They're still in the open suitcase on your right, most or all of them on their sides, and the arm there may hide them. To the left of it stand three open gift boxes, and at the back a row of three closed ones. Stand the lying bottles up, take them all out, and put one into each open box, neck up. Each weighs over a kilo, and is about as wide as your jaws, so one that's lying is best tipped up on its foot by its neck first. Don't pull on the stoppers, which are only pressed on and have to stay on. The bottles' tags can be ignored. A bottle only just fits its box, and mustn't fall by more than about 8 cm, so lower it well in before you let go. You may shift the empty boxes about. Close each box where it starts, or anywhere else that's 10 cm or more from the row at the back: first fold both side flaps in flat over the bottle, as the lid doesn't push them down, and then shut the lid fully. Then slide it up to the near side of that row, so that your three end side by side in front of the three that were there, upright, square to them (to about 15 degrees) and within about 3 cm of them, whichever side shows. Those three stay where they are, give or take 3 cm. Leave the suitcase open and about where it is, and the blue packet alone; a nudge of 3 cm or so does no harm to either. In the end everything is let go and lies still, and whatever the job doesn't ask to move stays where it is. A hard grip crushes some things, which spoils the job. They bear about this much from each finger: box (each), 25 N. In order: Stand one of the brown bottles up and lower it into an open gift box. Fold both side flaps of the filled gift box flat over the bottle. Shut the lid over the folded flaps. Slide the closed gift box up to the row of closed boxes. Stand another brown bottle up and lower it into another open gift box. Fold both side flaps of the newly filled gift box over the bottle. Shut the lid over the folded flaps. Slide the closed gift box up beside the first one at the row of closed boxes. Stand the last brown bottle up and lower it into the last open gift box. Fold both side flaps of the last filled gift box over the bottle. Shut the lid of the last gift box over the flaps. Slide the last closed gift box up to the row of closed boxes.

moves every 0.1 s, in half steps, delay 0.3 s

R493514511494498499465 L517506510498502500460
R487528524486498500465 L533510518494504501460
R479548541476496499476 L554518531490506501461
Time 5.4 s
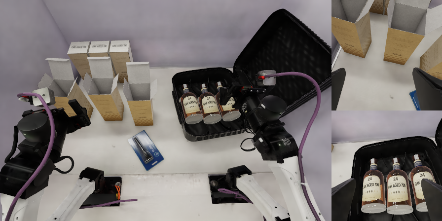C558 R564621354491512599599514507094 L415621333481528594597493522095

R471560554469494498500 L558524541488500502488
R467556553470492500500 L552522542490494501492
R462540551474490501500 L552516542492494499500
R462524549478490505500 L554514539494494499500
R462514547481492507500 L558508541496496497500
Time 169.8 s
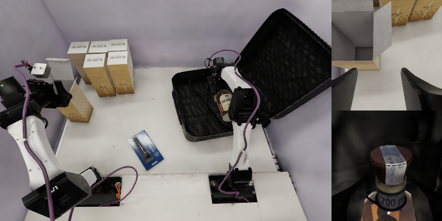C558 R586702411527591532594468512062 L394635362508548588600500491062

hold
R500498500500500500460 L502496512
R500498500500500500460 L501496522
R500498500500500500460 L502500548
R499502490496500501469 L501504570
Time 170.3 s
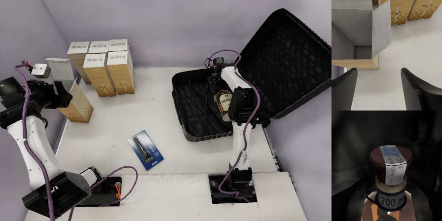C558 R586702411527591532594468512056 L395635362509548587600499491062

R499502490496500501468 L501508587
R499502490496500501468 L497508589502492504500
R497498506504500499490 L492512578506490503500
R495492525512500500490 L490518564507490505500
R496478535523498503490 L490530550508490503500
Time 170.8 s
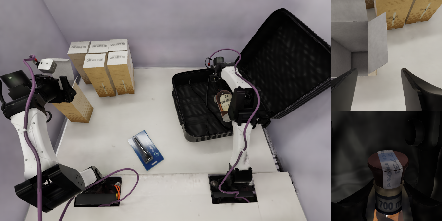C558 R587701412527590534594468512033 L397638371512550586599499487062

R494464547535498504490 L493548541504492501500
R496444547545498504490 L497566537502492500500
R498424545553498507490 L497568537502494500500
R499400540562500508490 L494546529502494502460
R501376542570502509490 L493524521504494501460
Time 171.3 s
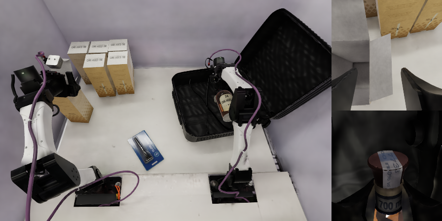C558 R586701412526589536594467512033 L396642380509548587599501489062

R503358540578504510490 L488508518504494501460
R505348538582504510490 L487508512502494502482
R506344528584504509490 L485512510500496500486
R507344519584504509490 L485512508
R506366529573504507490 L485512508
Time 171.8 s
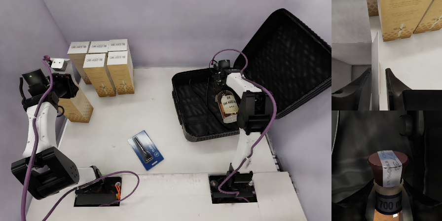C558 R586693408522582553595470508033 L395648383509548587599501490014

R505366524574502509490 L483512508
R506366517576502508490 L483512508
R505376524571502507490 L485512508
R506370511576502508490 L489512506
R505368505578500508490 L491512505
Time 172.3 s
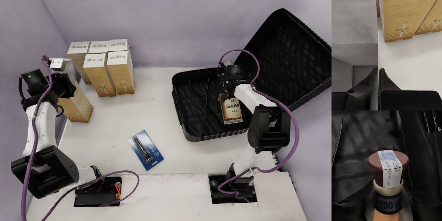C558 R587680402519567572596472500033 L394648383508547588600501490003

R504378514571500507490 L493512505
R504388498570500509490 L493512505
R504400487566502512490 L493512505
R504416467562502514490 L499504504
R504436453553502517490 L504494501
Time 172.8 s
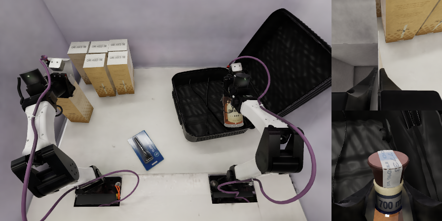C558 R588671393518549585597476494033 L393648384508547588600501491003

R502454466541502517490 L506492499
R499468458533500520490 L524476495
R499482446527500521490 L539460491498496500500
R498488454523500519490 L539458491
R500500452518500518490 L561456486502494500500
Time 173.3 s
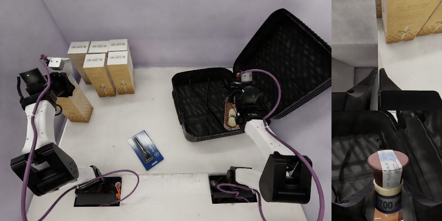C558 R589663383516529594598483488033 L393648384508547588600500491003

R500510456514498516490 L572454481506490501500
R500514454512498517490 L580454478508488501500
R500522452510498517490 L585460475508488501500
R499528458506496515490 L581478473504484498500
R499532460504496514490 L579490474499482496500
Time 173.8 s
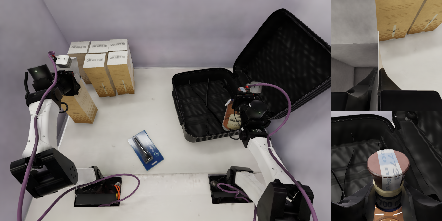C558 R590659371515517597599492486033 L403645384509550586599501490003

R507528463505500509490 L581494475499480496500
R516524466507506505490 L579490474502478498500
R526520466506510503490 L575488472502476498500
R525516479504516499490 L571486473504476498500
R521518491500518498490 L567486473504474498500
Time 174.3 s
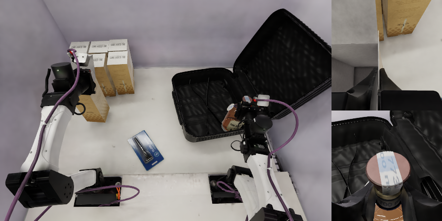C558 R591659361515509598599500485033 L422641381508549587599501490003

R520518501496520497490 L563482476506474497500
R523514503498530496490 L563478476506474497500
R523512503498536496490 L564474480508474497500
R525512503498540496490 L561472486508474497500
R527514503496544499490 L563474486508476497500
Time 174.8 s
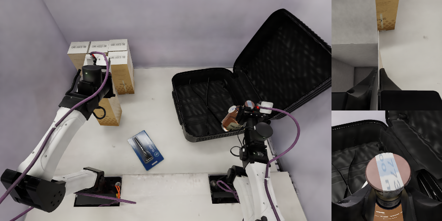C558 R592659357520504598598503480033 L441641377505551586600502493003

R527514503496546499490 L562476484508474497500
R526514501496546501490 L556476483508476497500
R526514501496546501490 L558478482508476497500
R526514499496546501490 L558478482508476497500
R524514497496542501490 L552478483510476497500
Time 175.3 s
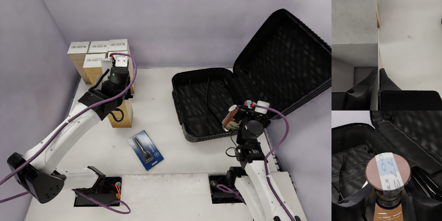C558 R593659357537504593593502463033 L458640374501551586600503497003

R522510497496536501490 L556482481508478497500
R520508495496530502490 L556482481508476499500
R518508496496524501490 L548480482508478499500
R516502498498520500490 L554482481508478499500
R512496500500514500490 L551486477508478501500
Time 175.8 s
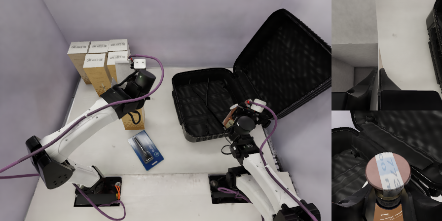C558 R594659357552504585585502447033 L474640372497551586600502502003

R510492503502512500490 L546482480510480501500
R507480507504512499490 L550484477508480501500
R505466509508510501490 L550484477508480503500
R506460511510510501490 L544480480510480503500
R502452514510510501490 L544486478509482505500
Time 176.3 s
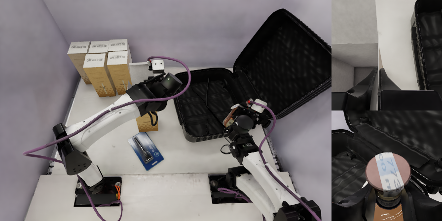C558 R595659357556504583582504444033 L490641369494551586600501506003

R500448516508508501490 L533490476507484507500
R498442516510508501490 L528484480509484505500
R500442516512508500490 L510484481509486507500
R502442514516508498490 L498492482509486509500
R504440512518508500490 L492494485511488509500
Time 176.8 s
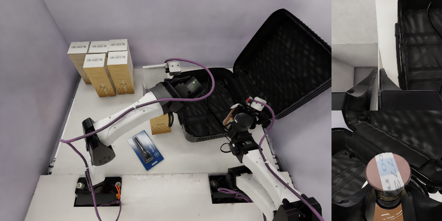C558 R595659358557507582582502442033 L505641367491552585599499511003

R504440512518508500490 L494494489511488507500
R504440512518508500490 L494490489513490506500
R504440512518508500490 L491490491513492506500
R505440509518508500490 L485490492513492506500
R505442507520508499490 L481492494513494506500
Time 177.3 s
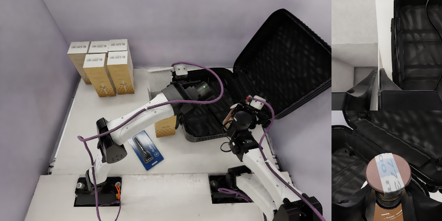C558 R594659358557509582582501443033 L510644366488553584599500514003

R507442505522506501490 L481496494513494506500
R507442505524506501490 L483494494513494504500
R507442505524504501490 L483482492512496500500
R505446505524502501490 L483482492510496503500
R501450508525500503490 L483482492510496503500
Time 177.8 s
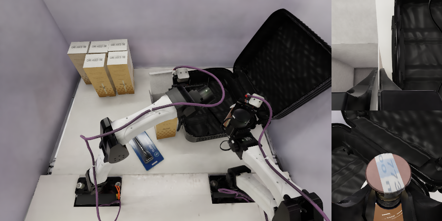C558 R594659359559510580581499441033 L510648366486552584599502516003

R495454511525498505490 L483482492509496505500
R493456511525498507490 L483482492509496505500
R493458511525496507490 L483482492509496505500
R492460513523496509490 L483482492509496505500
R490462513523494509490 L483482494506496503500
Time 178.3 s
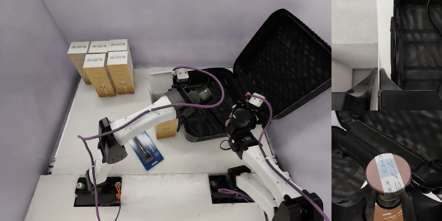C558 R596657358561509578579495439033 L510648366486551585599500516003

R489464511521494509490 L485482496506496501500
R489468511521494509490 L488482500
R491470511519494508490 L494484499
R491472509519494508490 L498490498
R493472509519496506490 L502496500
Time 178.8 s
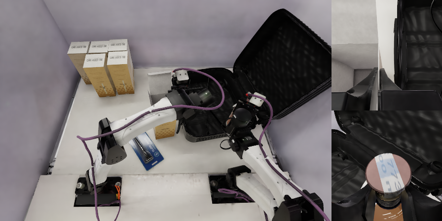C558 R596656358562507578579496438033 L509647365484548586598503517003

R497472506517498504490
R499474504517500504490
R501474504515500504490
R501474504515502504490
R501474504514502502490
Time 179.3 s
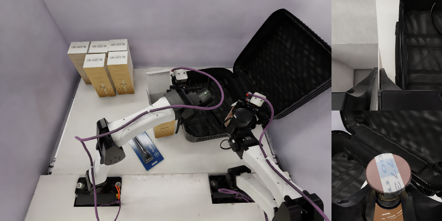C558 R595655359560507580580499440033 L508645365483547587598502518003

R501476504514502502490
R501476504514502502490
R501476504514502502490
R501476504512502502490
R501476504512502502490
R501476504512502502490
R501476504512500502490
R501478504512500502490
R499478504512500502490 L502504500
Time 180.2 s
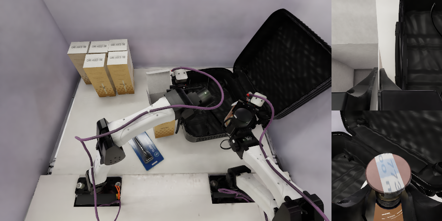C558 R595655359560507580580500440033 L508645365483547587598502518003

R499480504512500502490 L502504500
R499480504512500502490 L502504500
R501478504512500502490 L502504500
R499480506512500502490 L502504500
R497470506512500502490 L502510500
R497460506512498502490 L502516500
R495432511512500502490 L502528500
R496412513510500503490 L500540498
R492396513508498503490 L498532498498500500515
R492394513506500503490 L498514498500502498515
R492418513 L498512498496502501512
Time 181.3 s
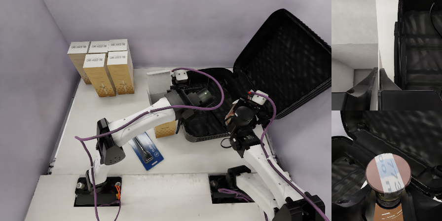C558 R595650360560506580580501440033 L508647365483547587598502518003

R486432514496498502490 L498508498
R480442515492494501490 L496502499
R476454515492492501490 L496502499
R467446512494490503490 L496490499499500496500
R459440509497490504490 L498476498501500492500
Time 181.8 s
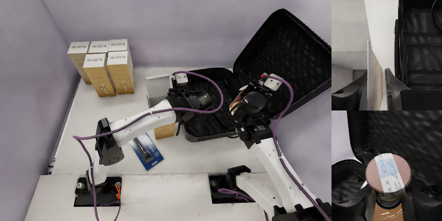C558 R595629361562501579578506438033 L509649365483546587598502518018

R461450509497490504490 L498470498503500492500
R448446505499486504490 L502446502508500483500
R440444502497486504490 L508424503511500476500
R429448499492484501490 L523424505513502474500
R425448498494482503490 L533434508511502476500
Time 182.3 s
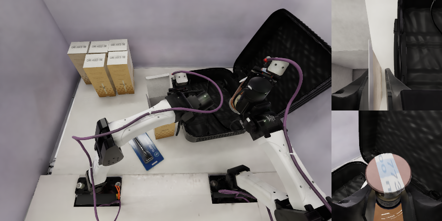C558 R589615362558504582582504442033 L509649365484547587598501518018

R439466498496486502490 L533456506508502483500
R441472496492488501490 L539468505506504485500
R441476498490490497490 L543488505505504491500
R445480499489490495490 L543504506503504496500
R433472499492486497490 L533486502505504493500
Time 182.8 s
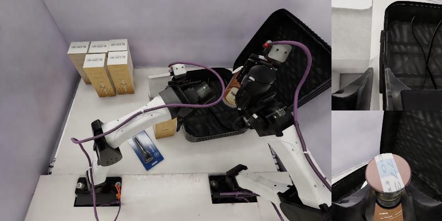C558 R577601361548504588588506452033 L511637366490543590598486517018

R427466495490484497490 L516462496509504491500
R417468497489484495490 L495452476516510500500
R411474497489482495490 L478450458523514509500
R434502503489488495490 L473454461522512511500
R432518505487490490490 L466438458530514512500
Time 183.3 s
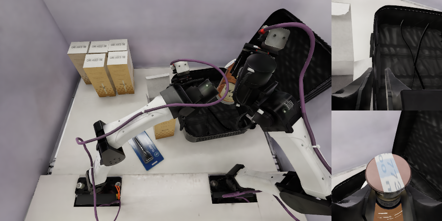C558 R564588358538505592592505462033 L516632366495540592597480514018

R428526505486490488490 L463444460535514518500
R414528503486486488490 L451468452534518526500
R398526505489480491490 L451458448535524524500
R394530506491480493490 L448448456534528514500
R396534505493480491490 L443448463533530508500
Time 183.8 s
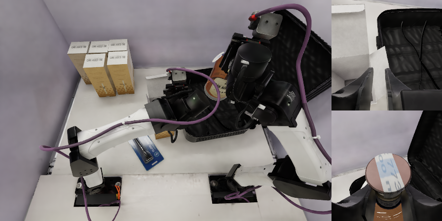C558 R551580356527506596596505472033 L509627356504530595599490499018

R396536505493482491490 L443452467528538500500
R398532505493482493490 L449460468524546497500
R396522505495482495490 L453468468519554493500
R396520503498480496490 L456474469517558494500
R395522501498478496490 L456480471517558494500
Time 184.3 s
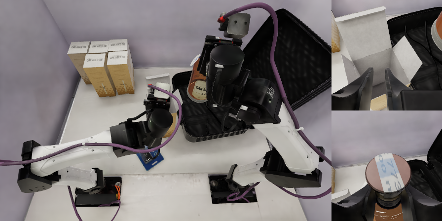C558 R533581356513508599599503487033 L495622345521514597598501479018

R393522502498478496490 L458486471516560496500
R389516502500476498490 L463492466516564498500
R387512501500474498490 L469498462514568502500
R415512499500480498490 L496510466509556507500
R423510500500482498490 L505514461507556509500
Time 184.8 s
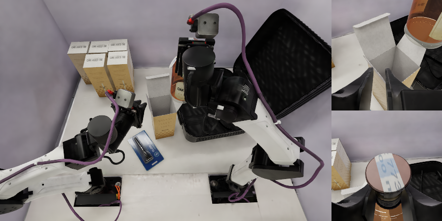C558 R517581356502508600600503497033 L480616340545503589589497455018

R433508499500484498490 L515526464504556512500
R437506498500486498490 L500526468503552510500
R447508497499486496490 L502514469503542506500
R461516495499488494490 L515508464501546504500
R475520495499492492490 L520512465499546504500
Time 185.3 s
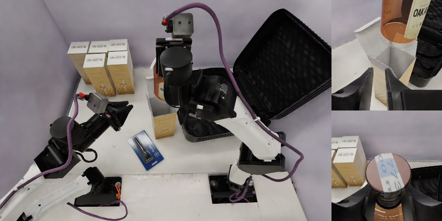C558 R501581356491507599599505509033 L468613336566493575575500434018

R486518498499494492490 L509512475498538502500
R486518498499496494490 L503510477498532500500
R486518498497496494490 L511506472498534498500
R486516498498496496490 L507502477498532496500
R490510497 L504498481499528496500
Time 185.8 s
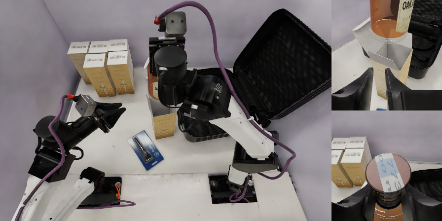C558 R497581356487507599599505512033 L464614333576492565565504424018

R492508499 L504498483499526496500
R496506499 L508498485500522498500
L511498489498518498500
R504494499 L509500493496514499500
R504492499 L506500499496510499500
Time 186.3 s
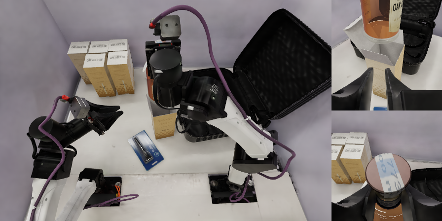C558 R495583356486509599599502514033 L463614330582491556557504418018

R506492499 L504500503496506497500
R506492499 L503500506496504497500
R504492499 L503504508496502499500
R504494499 L501506510
R504494499 L499508510
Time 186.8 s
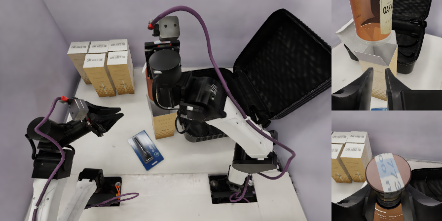C558 R495584355485509598599502515033 L464613328586490551551505414018

R504494499 L499506506
R504494499
R504494499
R504494499
R504494499
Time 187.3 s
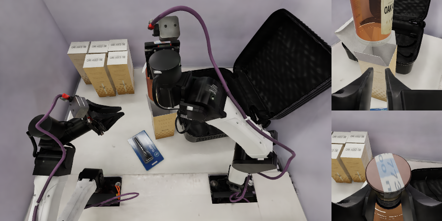C558 R495584355485509598599502515033 L464614329586491550551503414018

R504502501498500500490
R502510504494498499490
R506506511494498503490
R509498521497500508490
R501502522499500508490
R499510522499500508490
R494520515499498506490
R489530511499498506490
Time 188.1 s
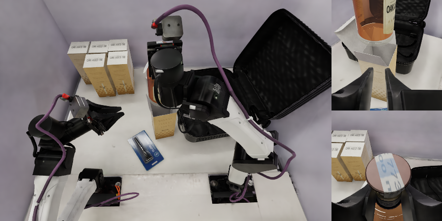C558 R496584356485510598599504514033 L464614329586491550551503414018

R491532507501496506490
R495524507503498510490
R499506504504498512490
R502494504506498513490
R502490504506500511490
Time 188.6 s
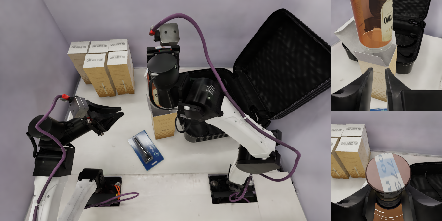C558 R495591357486514598599501514033 L464614329586491550551503414018

R504496503503500510490
R504502503
R502506504502500504490
R504510503
R504502503
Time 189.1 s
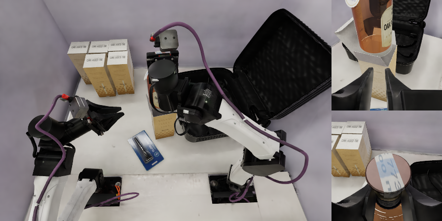C558 R495594357485514598599502515033 L464614329586491550551503414018

R504494503503500506490
R504484503503500508490
R506482503503500508490
R506482501503500508490
R506482501503500508490
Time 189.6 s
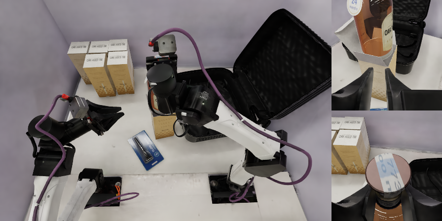C558 R495598357486515598599500515033 L464614329586491550551503414018

R504482501503500508490
R504482501503500508490
R504484501503500508490
R504484501503500506490
R502486502503500506490
R500490502
R496492502
R494494503
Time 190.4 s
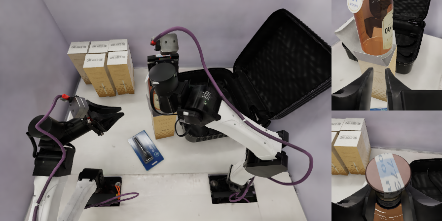C558 R496597357485514598599502515033 L464614329586491550551503414018

R494494501
R494494501
R496494502
R496494502
R496494502
R496492502
R496492502
R496492502
R496494502
R496494502
R497498504
R497500506502502502490
R495504509
R493508509500502500490
R489514507
R485520508499500496490
R481524509
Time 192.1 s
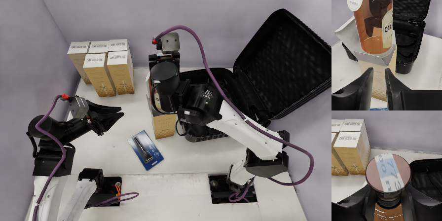C558 R496597358485514598599502515033 L464614329586491550551503414018

R477530509497500494490
R475536511497500492490
R471540512497500490490
R471542512497500490490
R467548512496500488490
R466554515494500487490
R464558515494500487490
R464558515494500487490
R465556513494500487490
R469552512494500487490
R471550512494500489490
R471548512496500488490
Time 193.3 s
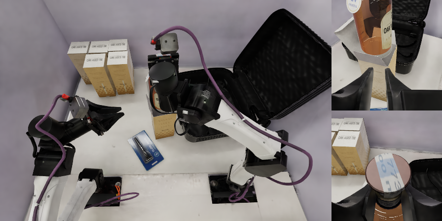C558 R496598358486515598599501514033 L464614329586491550551503414018

R471548512496500488490
R473546510496500488490
R479536507497500492490
R488516504
R500494500
R506478497503500506490
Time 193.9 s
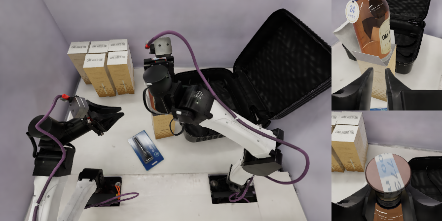C558 R493603360487518597599496514033 L464614329586491550551503414018

R508476497505502507490
R508476497505502507490
R508478499505502507490
R508478499505502507490
R508478499505502507490
R508478499503502506490
R508480499503502506490
R508480499503502506490
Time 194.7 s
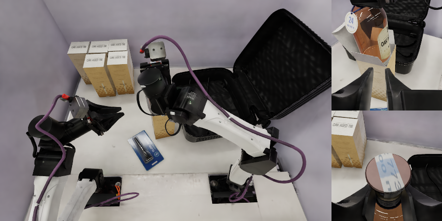C558 R491607360487520597599494515033 L464614329586491550551503414018

R504470499508502517490 L483508510496496502482
R502462502514502526490 L464516521493490505482
R504472499514504528490 L442526536489482507490
R504488498513504524490 L433534541483482510500
R504508498509502519490 L431540541481486511500
R496514499506500511490 L455528524485494508500
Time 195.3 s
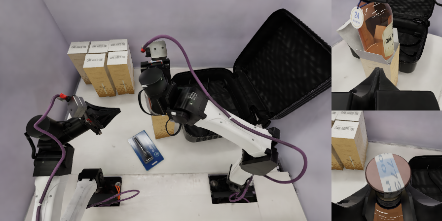C558 R492605360486517598599497514033 L460615331583492555555503417000

R490520499504498512490 L458520520489496509500
R488520498504498514490 L456516518491494511500
R487522496504496518490 L439518528490488513500
R487516496504496516490 L451518525491490509500
R489512493506496517490 L451524525489490507500
